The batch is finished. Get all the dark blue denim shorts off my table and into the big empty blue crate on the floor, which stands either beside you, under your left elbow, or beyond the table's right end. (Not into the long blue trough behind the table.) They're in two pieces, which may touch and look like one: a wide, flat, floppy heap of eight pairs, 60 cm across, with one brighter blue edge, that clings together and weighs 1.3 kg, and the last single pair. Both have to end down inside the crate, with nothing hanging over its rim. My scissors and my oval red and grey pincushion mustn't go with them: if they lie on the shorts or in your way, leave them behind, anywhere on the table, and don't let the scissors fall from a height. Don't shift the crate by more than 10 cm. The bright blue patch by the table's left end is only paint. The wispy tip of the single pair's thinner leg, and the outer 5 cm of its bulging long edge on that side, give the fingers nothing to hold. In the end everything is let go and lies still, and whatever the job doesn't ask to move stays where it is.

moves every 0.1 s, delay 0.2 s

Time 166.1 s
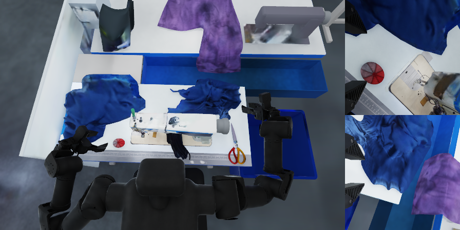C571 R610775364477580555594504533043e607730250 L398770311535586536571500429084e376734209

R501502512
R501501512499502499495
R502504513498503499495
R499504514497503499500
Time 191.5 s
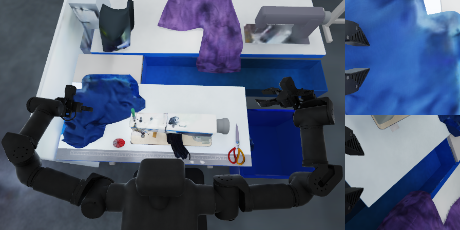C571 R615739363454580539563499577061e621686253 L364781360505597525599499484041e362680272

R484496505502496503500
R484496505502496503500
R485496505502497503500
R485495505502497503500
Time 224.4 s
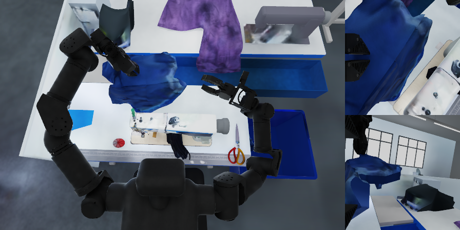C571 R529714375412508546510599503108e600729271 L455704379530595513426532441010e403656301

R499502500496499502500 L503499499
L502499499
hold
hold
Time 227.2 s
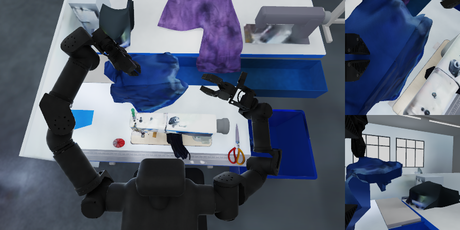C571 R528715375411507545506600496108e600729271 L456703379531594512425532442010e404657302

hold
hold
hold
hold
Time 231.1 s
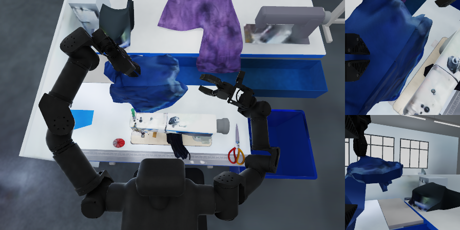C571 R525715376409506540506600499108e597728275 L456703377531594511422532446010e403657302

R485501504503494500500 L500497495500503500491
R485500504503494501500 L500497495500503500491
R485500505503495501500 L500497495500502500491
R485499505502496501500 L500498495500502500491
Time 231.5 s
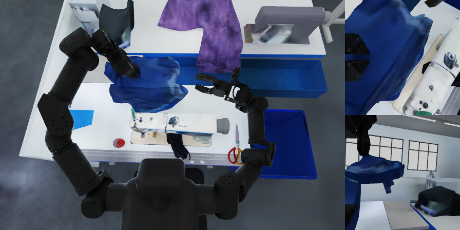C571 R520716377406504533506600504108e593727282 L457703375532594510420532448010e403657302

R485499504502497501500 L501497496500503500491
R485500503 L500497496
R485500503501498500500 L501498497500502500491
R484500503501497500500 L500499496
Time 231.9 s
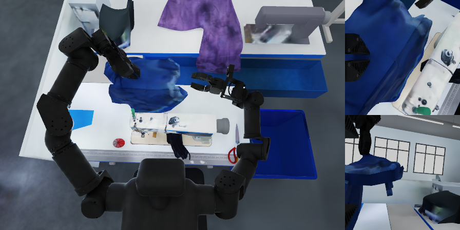C571 R515716378404503529505600506108e589726287 L456702373532595508419531451010e402657301

R484499504501497500500 L501498496500502500491
R487500503 L501498496
R487500503501499500500 L500498498
R485501503
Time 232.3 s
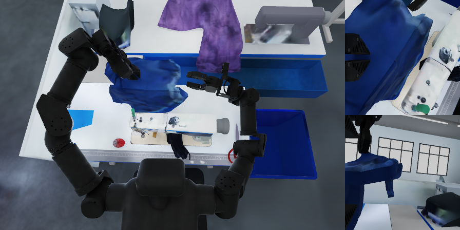C571 R509716379403503526505600508108e585725291 L456702372531595507418531453010e402657301

R485499503e497497504
R486500502501499501500e499496504
R488501502 Le502494498
R489501502 Le502494498
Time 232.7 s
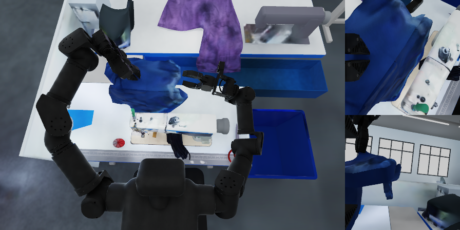C571 R504716381403502525504600508108e583725292 L456702372531595507418531453010e402656301

R491500502
R491501501
R491500501500499500500
R491500501
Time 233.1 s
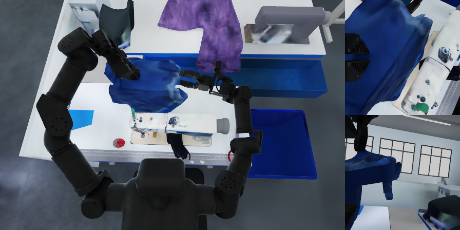C571 R500717382403502525504600509108e582725293 L456702372531595508417531453010e402655301

R493500502
R494500501
R494500501
R494501501
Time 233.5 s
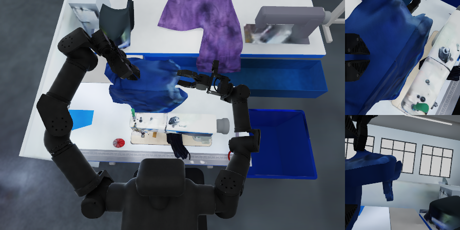C571 R497717382403502524504600509108e580725295 L456702372531595507418531453010e402655301

R493501501
R494500501501499500500
R494500501
R495500501
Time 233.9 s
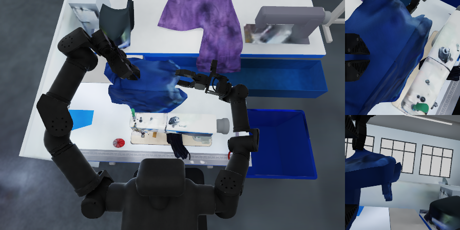C571 R495717383403502523504599509108e579725295 L456702372532595507418531453010e403655301

R494500501
R494500501
R494500501
R494500501
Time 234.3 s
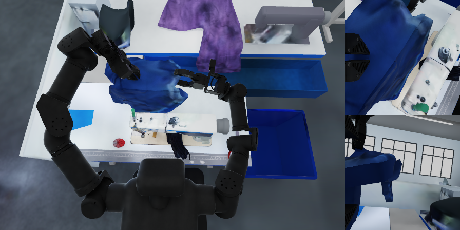C571 R493717383403502523504599510108e578724296 L456702372532595507418531453010e403655301

R495500501e501497502
R497500500500500500460e502497501
R499500499500500499460
R499500499500499500460
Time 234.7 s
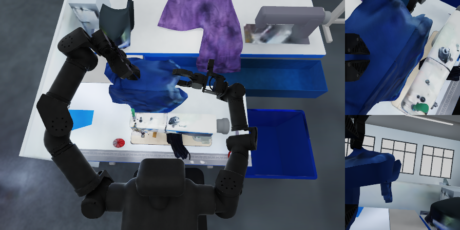C571 R492717383403502523504599509104e577724297 L456702372532595507418531453010e403655301

R500500500500499500460
R500500501500500500460
R499500500500500500460
R499500499500500500460
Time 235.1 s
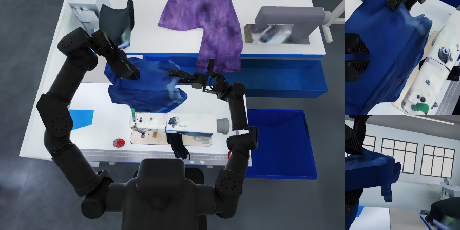C571 R492717383403502523504599509058e578723297 L456702372532595508418531453010e403655301

R499501499500500500460 L502500499
R499502499500500499460 L502500499
R499502499500500499460 L502500499
R499502499500500500460 L502500499
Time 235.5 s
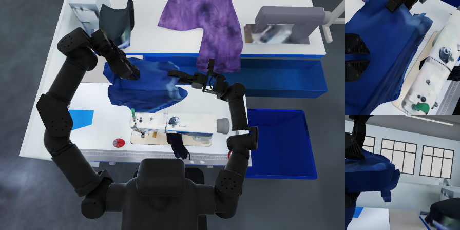C571 R492716383403502523504599510045e578724296 L456702372531595508418531452010e403655301

R499502499 L502500499
R499502499 L502500499
L502500499
L502500499
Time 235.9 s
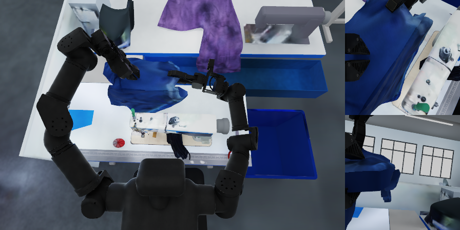C571 R492716383403501523504599509044e578724296 L456702372531595508418531452010e402655301

L502499499
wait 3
R498495500500500497490 L502499499501501499491
R497490501501500494490 L503499499
R496487501501500494490 L504498499
R496485500501500495490 L505499499
R495484500501500495490 L505499498
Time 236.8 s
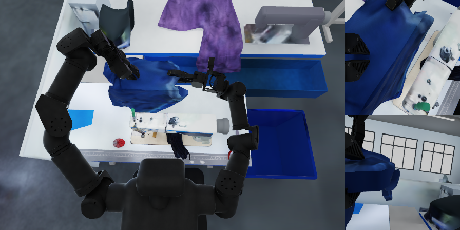C571 R492715384403507524509599509044e578722297 L455702372531595508418531452010e402655300

R494481500501501495490 L506499498
R494484499 L507499498
R494484498501500498490 L507500498
R494484498501500496460 L507500498
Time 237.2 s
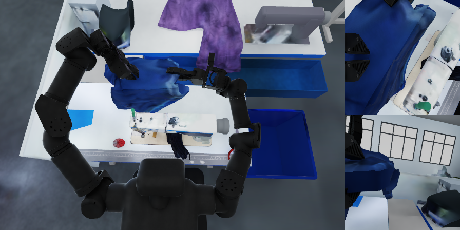C571 R492710385405515526518598509043e580719298 L455702372531595509418531452011e402655300

R493480498501500496460 L508500498
R493483498501499497460 L508500497
R493487497 L508500497500502498529
R494491497 L508500497500502498529
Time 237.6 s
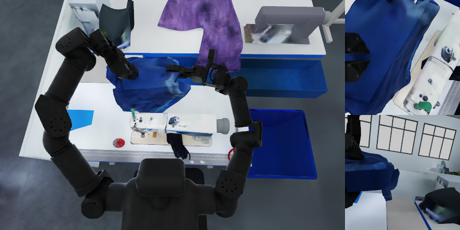C571 R491706385406523527526596509043e580717299 L454702373531595509418531452012e402655300

R497493498 L501503498500501501523
R502487501501501504463 L493510500498499503509
R501486500501500504463 L494508500
R501486499501500503463 L496506500
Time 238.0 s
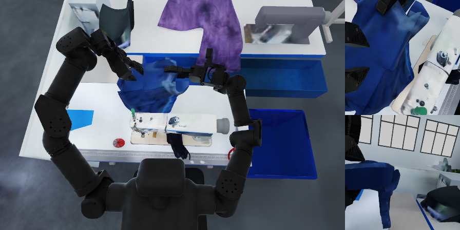C571 R489708384407524526527596508038e580716300 L458700372534594509418534454039e402654300

R500487500501500503490 L498503500
R500490500
R503487501501501500490 L497499500
R505484503501503498490 L493498499500499500500
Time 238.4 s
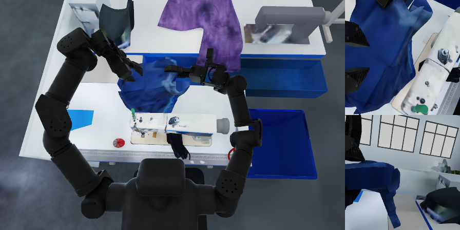C571 R490706384406523526526596509038e580716300 L457701372533594508418533453039e402655300

R506482504501503497490 L492497499500498500500
R506483503501503497490 L492496498501498500500
R505483503501503497490 L491495498501497500500
R505483503501503497490 L488494498500496499500
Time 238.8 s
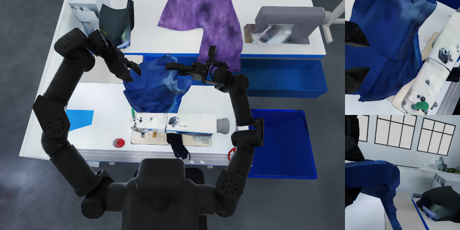C571 R492702385408527530530595508038e581714300 L455701371533594509419533452039e400654299

R505481503502503497490 L487494497500497499500
R505481504502504497490 L487494497501497499500
R504483503501503498490 L490494498501497500500
R504484502501502498490 L490494498500497500500
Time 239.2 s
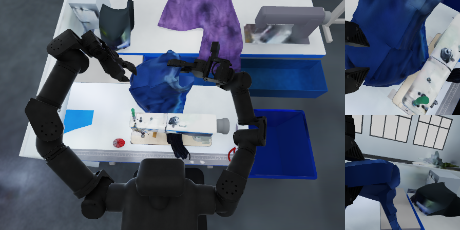C571 R495697387412533536538592508038e583711300 L449698371533594511422534448039e396653296

R504484502501503497490 L490495497500497500500
R505483503501503497490 L489495498500497499500
R504484502501502498490 L491495498500498499500
R504485503501502498490e496496504 L491496498500498500500
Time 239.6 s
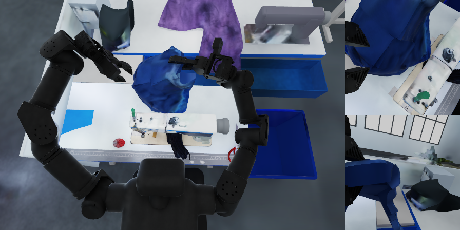C571 R497692388416537539543590507038e583708301 L445697370533593513424535445039e393652293

R504488504501503498490e496497503 L492496498500498500500
R503488503 L494497498
R503487503501502499490 L495497498500498500500
R504488503 L495497498
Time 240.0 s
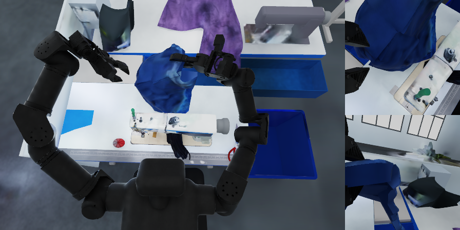C571 R498690389418539541545589506038e582707302 L442695370533593514426535443039e391652292

R503489503501502499490 L494497499501499500500
R502492502 L494498499
R502493502500502499490 L496497499500499500500
R502493502500502499490 L497497499
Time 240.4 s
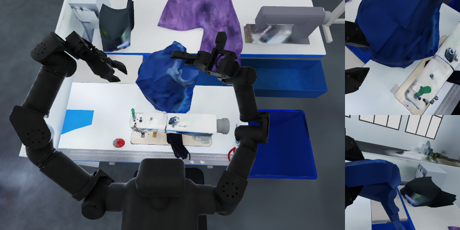C571 R500687390419541543547588506038e582705303 L440695369533593515427535441039e389652290

R502492501501502499490 L496497499500498500500
R502492501 L496497499e498495494
R502493502501501499490 L496497498
R503493503500502498490 L496498499501499500500
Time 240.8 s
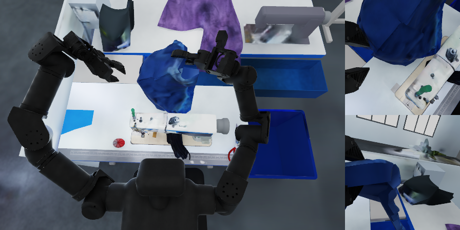C571 R500685390421542544549587505038e582703303 L438694369533593515429535439039e388651289

R503493502 L497497499
R502493502500502499490e495500503 L496498499
R502493502e495500503 L496498499500499500500
R503492503501502500490 L496498499
